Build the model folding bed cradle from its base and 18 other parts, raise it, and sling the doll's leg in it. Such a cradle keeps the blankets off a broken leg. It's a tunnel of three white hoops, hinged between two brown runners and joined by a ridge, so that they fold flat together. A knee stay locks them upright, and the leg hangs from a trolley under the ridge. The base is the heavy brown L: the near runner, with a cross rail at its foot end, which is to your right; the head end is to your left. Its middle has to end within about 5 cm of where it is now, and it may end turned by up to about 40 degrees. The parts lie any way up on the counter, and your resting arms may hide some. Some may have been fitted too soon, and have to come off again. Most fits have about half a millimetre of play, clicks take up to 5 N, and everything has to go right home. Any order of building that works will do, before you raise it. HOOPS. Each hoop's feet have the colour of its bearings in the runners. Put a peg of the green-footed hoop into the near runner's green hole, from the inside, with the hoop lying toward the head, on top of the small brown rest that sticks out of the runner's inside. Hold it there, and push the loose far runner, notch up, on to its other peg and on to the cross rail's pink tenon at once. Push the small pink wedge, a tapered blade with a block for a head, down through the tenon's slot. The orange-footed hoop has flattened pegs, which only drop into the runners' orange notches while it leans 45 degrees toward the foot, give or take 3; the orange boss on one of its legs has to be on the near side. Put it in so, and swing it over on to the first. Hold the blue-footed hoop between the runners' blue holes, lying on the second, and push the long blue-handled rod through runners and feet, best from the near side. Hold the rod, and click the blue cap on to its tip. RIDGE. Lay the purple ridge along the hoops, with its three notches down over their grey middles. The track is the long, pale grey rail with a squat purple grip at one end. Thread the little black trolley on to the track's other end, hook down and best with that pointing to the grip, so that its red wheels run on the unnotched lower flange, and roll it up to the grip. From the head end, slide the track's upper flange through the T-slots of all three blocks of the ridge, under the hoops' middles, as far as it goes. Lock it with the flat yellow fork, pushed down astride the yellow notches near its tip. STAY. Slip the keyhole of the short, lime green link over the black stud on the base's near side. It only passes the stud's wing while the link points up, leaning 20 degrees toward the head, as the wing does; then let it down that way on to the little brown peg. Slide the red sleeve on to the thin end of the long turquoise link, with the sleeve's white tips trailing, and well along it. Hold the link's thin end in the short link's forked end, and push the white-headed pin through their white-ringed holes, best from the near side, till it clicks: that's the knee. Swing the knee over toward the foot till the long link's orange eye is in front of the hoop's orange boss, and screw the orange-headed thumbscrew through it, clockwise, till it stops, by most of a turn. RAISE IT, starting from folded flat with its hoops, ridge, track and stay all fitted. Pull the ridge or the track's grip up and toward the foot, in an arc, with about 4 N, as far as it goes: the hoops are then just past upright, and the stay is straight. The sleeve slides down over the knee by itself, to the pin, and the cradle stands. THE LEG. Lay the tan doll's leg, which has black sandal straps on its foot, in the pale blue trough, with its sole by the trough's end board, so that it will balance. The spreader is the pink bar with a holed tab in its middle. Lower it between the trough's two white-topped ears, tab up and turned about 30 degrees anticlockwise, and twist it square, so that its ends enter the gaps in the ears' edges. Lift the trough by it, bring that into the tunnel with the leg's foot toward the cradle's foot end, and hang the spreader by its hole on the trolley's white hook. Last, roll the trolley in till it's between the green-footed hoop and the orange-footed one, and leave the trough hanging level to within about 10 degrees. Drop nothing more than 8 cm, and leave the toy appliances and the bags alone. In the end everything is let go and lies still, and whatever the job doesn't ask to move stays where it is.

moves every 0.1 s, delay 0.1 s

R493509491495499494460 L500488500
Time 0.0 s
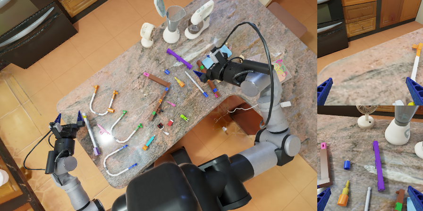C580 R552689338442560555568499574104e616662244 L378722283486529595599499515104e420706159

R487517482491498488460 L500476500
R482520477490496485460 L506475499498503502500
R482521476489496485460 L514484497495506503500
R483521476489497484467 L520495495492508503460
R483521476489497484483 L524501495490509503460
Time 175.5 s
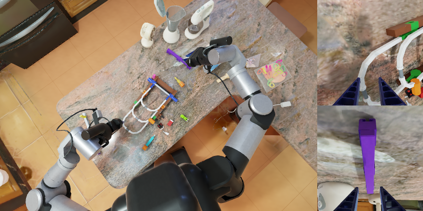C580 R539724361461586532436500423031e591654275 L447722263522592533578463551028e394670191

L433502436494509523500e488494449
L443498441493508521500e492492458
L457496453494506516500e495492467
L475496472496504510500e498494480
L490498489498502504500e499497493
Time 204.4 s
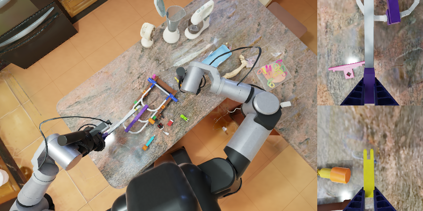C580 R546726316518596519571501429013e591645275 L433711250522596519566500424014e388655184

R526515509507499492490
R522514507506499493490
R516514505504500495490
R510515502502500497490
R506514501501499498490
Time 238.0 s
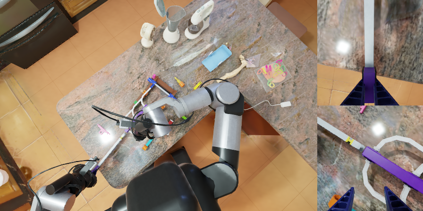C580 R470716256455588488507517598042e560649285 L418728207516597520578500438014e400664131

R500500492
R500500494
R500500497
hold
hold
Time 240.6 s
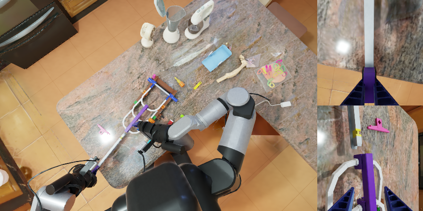C580 R468717260423563509447429546042e578656281 L418728207516597520578500438014e400664131

R502504503512489505500
R502505503513489504500
R502505504513490504500
R502504503507494502500
R503504502
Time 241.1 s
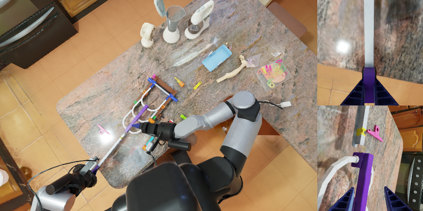C580 R468717261416554506448416518042e586659277 L418728207516597520578500438014e400664131

R501502501
hold
hold
Le502513503
Le506528506
Le509535509
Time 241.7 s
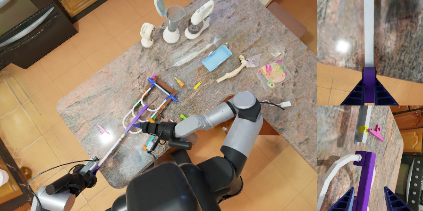C580 R469718261416554506448416517042e586659277 L418728207516597520578499438014e400666131

Le506524508
hold
hold
hold
hold
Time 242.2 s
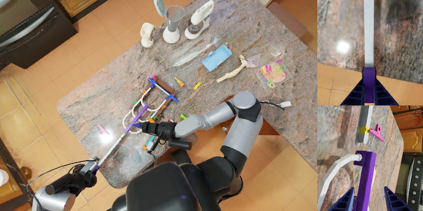C580 R469718262416554506448416517042e586659277 L418728207516597520578500438014e402673133

hold
hold
hold
hold
hold
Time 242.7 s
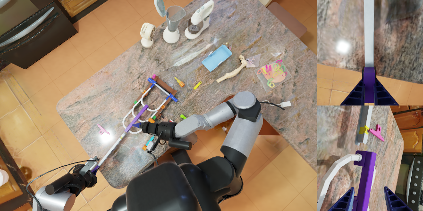C580 R469718262416554506448416517042e586659277 L418728207516597520578500438014e403675133

hold
L502500502
L503500503499500500490
L503499503e488479504
L503499503e487474503
L504501501498500500490
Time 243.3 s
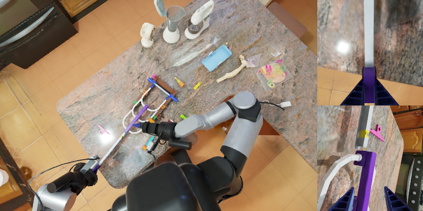C580 R469718262416554506448416517042e586659277 L419727209516597520578500438014e400672135

L505501502
L503499503
Le497493501
Le498494500
hold
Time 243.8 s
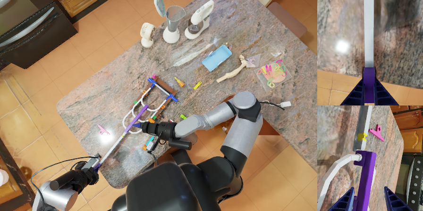C580 R469718262416554506448416517042e586659277 L420727210516597518578499438014e398667136

hold
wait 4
Le498495500
Le498495500
hold
hold
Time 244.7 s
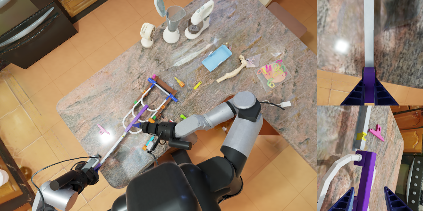C580 R469718262416554506448416517042e586659277 L420727209516597518578498438014e397666136

hold
hold
L501500501
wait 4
L500499501
hold
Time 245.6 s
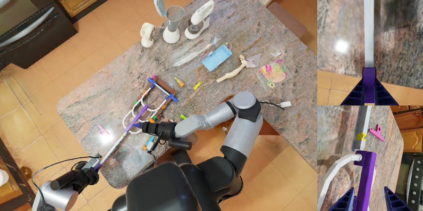C580 R469718262416554506448416517042e586659277 L420727209516597518578498438014e397665136

hold
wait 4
L501500501
L502500502
L502500503
L501500503
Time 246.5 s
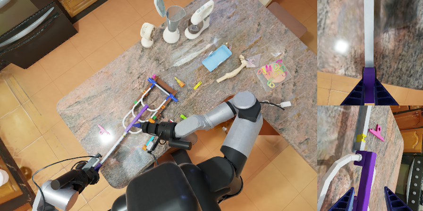C580 R469718262416554506448416517042e586659277 L421727210517597518578498438014e397665137

L501500503e497493503
L501500502e497493503
L501500501
L502500502
L502500503
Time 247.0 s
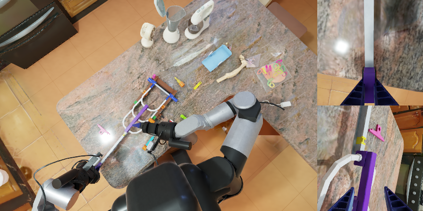C580 R469718262416554506448416517042e586659277 L421727211516597518578498438014e395663138

L502500503
L502500502
hold
hold
hold
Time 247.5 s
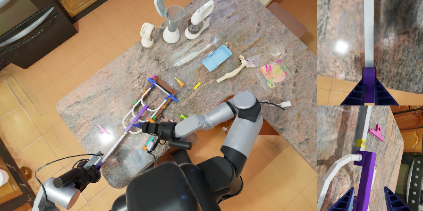C580 R469718262416554506448416517042e586658277 L422727212516597518578498438014e395663139

hold
R504497507495507499486
R508495514490513498486
R508491517488515497491
R508491518489514497500
R507490518490514498500
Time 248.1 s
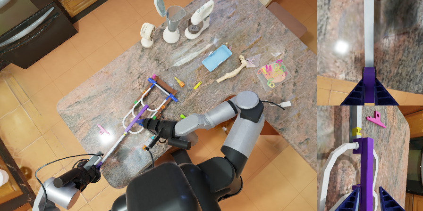C580 R472717267420559512449423539028e587656277 L422727212516597518578498438014e395663139

R508491518489515498500
R509492518490515498500
R510494518491516498500
R511496517491516498500
R511496516491516499500
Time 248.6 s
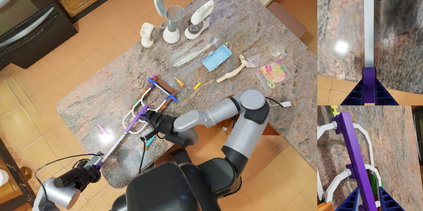C580 R477715275428566522461435566028e587651278 L422727212516597518578498438014e395663139

R512497517491517499500e502500499
R512498518491517498500e501500499
R513500517491517499500
R513501517492517500500
R515505516493518499500
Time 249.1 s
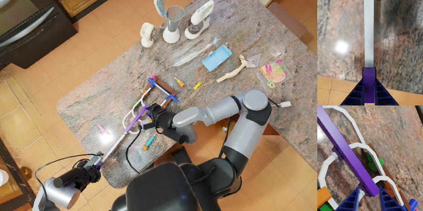C580 R484715283437572530483449584028e587650278 L422727212516597518578498438014e395663139

R516507516493518499500
R515508514493517500500
R516508515493518500500
R517508514494519500500
R517506514494519500500
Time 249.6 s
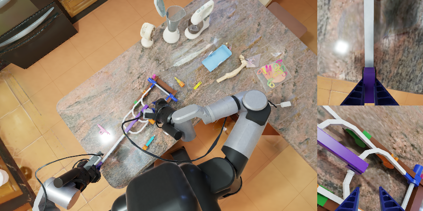C580 R492719291450577540512461591028e587652278 L422727212516597518578498438014e395663139

R517505513495518500500
R517504513496518500500e499510499
R517505512496519501500e500511499
R517505512495519501500
R518503512496519501500
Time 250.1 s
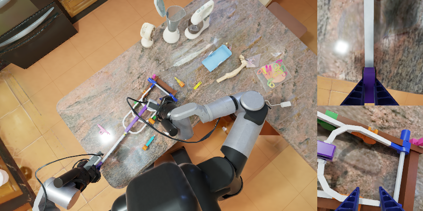C580 R501722297464580547542469585028e586655278 L422727212516597518578498438014e395663139

R518502512497519501500
R519502511498519501500
R519501511499519502500
R519500510499519502500
R519500510499519502500
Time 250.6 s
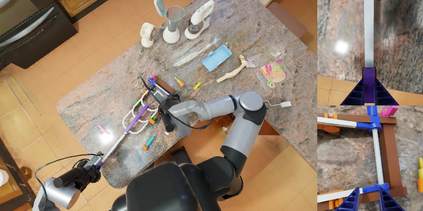C580 R511723303480582554570474567028e585657278 L422727212516597518578498438014e395663139

R518500509499519502500
R519499509500519501500
R519497509501519502500
R518496508502519502500
R519496508502519502500
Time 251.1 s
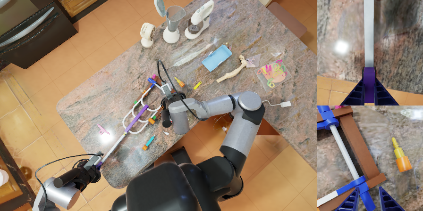C580 R522723308499581558591476535028e584657278 L422727212516597518578498438014e395663139

R518496508502519502500e497491503
R519497507502519502500e497489503
R520496509504519502500
R520500507504519502500
R519503506505519502500
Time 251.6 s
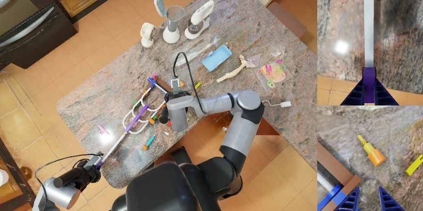C580 R531722311514579560598479504028e583656279 L422727212516597518578498438014e395663139

R518504505505518502500e495494503
R519505504505518502500e495490504
R519503507506518502500
R519505506506518502500
R518507504507518502500
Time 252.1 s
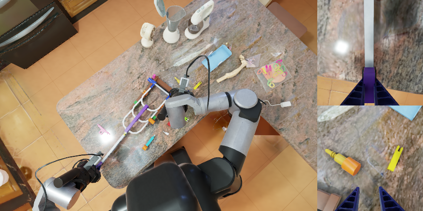C580 R540724314531574560594485470028e581656280 L422727212516597518578498438014e395663139

R518509502507518502500e492496503
R515507503507515501500
R512506503506512501500
R510505502506510501500
R506502502504506501500
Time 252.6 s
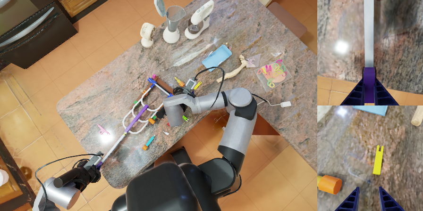C580 R548728315545568558582494443028e578656281 L422727212516597518578498438014e395663139

R505501502503505500500
R505502502503506501500e493489504
R505503501503506501500e493488504
R506501503503505500500
R506502502503506500500
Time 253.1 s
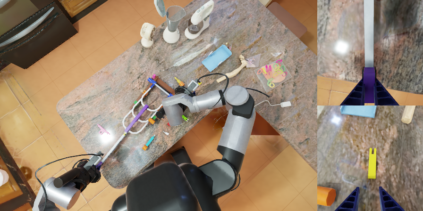C580 R551730315550566556576498435028e575653282 L422727212516597518578498438014e395663139

R505502501502506501500
R504502500501503501500e496492502
Re496491502
R500498501
hold
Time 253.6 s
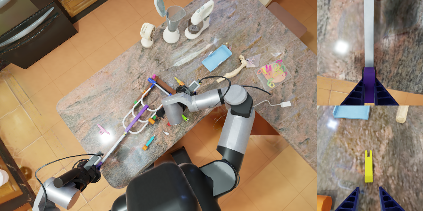C580 R553731316553565555572500431028e574652283 L422727212516597518578498438014e395663139

hold
L502500503
L503500505
L503500505
L503501505
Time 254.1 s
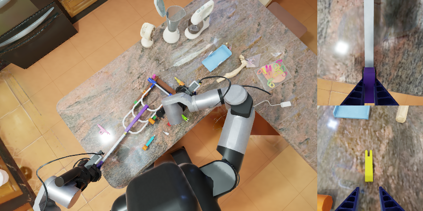C580 R553731316553565555572500431028e574652283 L423727213516597518578498438014e394663141

L504501505
L504500505
L503500505
L503500505
L503501504
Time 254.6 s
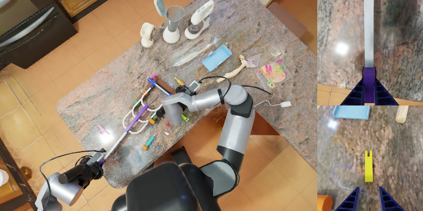C580 R553730316553565555572500431028e574652283 L426727216517597518578498438014e392664145

L503501504
L504501505
L503500505
L503501504
L504501505
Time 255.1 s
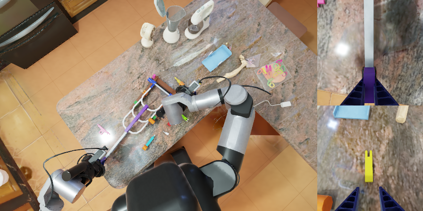C580 R553730316553565555572500431028e574652283 L427727218516597518578499438014e391664149

L504501505
L503501505
L504501505
L503500504
L503500504e497497509
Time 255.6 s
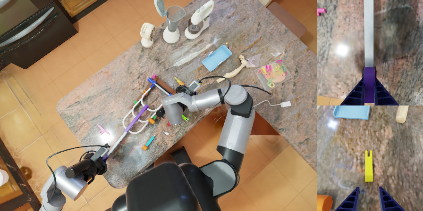C580 R553730316553565555572500431028e574652283 L429727221516597518578499438014e391666153

L504501505e497497510
L503501505
L503501505
L504501505
L504501504
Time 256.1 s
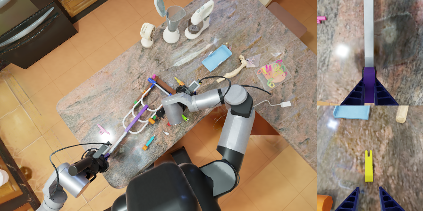C580 R553730316553565555572500431028e574652283 L432727223516597518578499438014e390666157

L503501504
L503501504e498497508
L503500504e497495508
L502500503
L502501503
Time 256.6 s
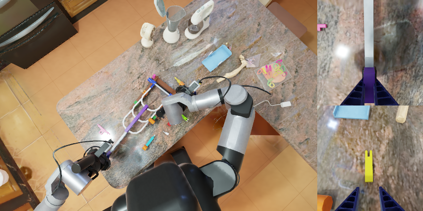C580 R553730316553565555572500431028e574652283 L433727226516597518578499438014e389666161

L502501503
L503501503
L503501504
L504501505e498497510
L504500505e498496511
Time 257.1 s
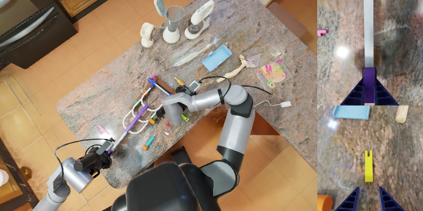C580 R553730316553565555572500431028e574652283 L435727228516597518578499438014e389668164

L503500504
L504501505
L504501506
L504501505
L504501504e499496509
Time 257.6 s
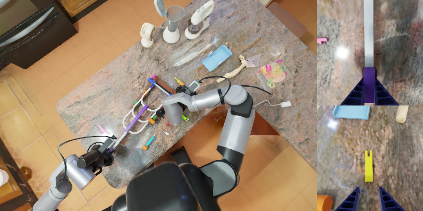C580 R553730316553565555572500431028e574652283 L437727230516597518578499438014e389668168

L504500505e499495510
L503500504
L504501505
L504501505
L504501505
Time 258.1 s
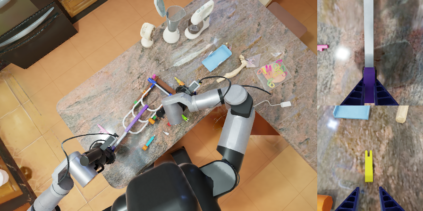C580 R553730316553565555572500431028e574652283 L439727233516597518578499438014e389667173

L504501505e500496509
L504500505e499495510
L503500504
L504501505
L504501505
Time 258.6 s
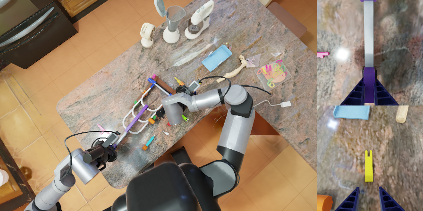C580 R553730316553565555572500431028e574652283 L441727235516597518578499438014e389667176

L504501504
L504501505
L504500505e500495510
L504500504e499493509
L504501504
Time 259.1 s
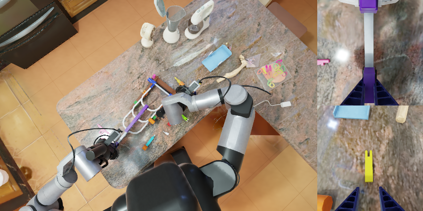C580 R553730316553565555572500431028e574652283 L443727238516597518578499438014e390668180

L505501506
L504501505
L503501504
L503501504
L503500504e500495508
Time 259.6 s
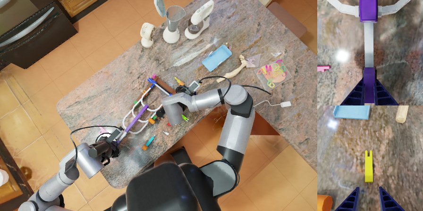C580 R553730316553565555572500431028e574652283 L445727240516597518578499438014e391667184

L503500503e500493507
L503501503
L503501503
L503501504
L504501504
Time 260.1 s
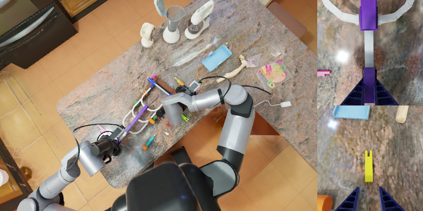C580 R553730316553565555572500431028e574652283 L447727242516597518578499438014e391666187

L504501505
L505500505
L504500505e501495509
L504501505e501494508
L504501505
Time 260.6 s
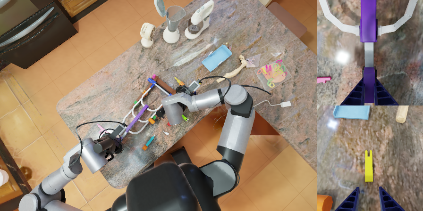C580 R553730316553565555572500431028e574652283 L449727245516597518578499438014e392666191

L504501505
L504501505
L504500505
L504500504
L504501505
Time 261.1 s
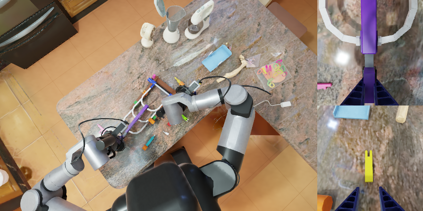C580 R553730316553565555572500431028e574652283 L451727247516597518578499438014e393666194

L505501505
L504501504e502495508
L504501505e502494508
L504500505
L504500504
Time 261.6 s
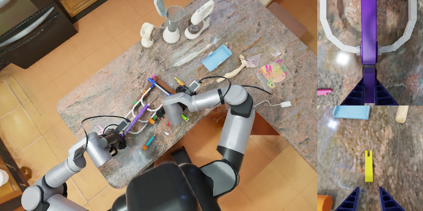C580 R553730316553565555572500431028e574652283 L453727250516597518578499438014e395665197

L503501503
L503501503
L504501504
L504501504
L502501502
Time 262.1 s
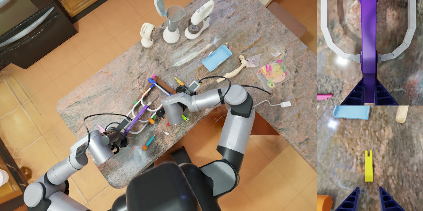C580 R553730316553565555572500431028e574652283 L454727252516597518578499438014e396666199

hold
L500500500
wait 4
L500500500
L500500500500500500514
L500500500500500500514
L499500500500500500512
L499501499
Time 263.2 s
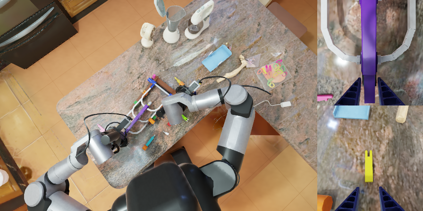C580 R553730316553565555572500431028e574652283 L454727252516597518578498438026e396666200

hold
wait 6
R504507505
R507512509
R510514508500501498500
R508511506e495496502
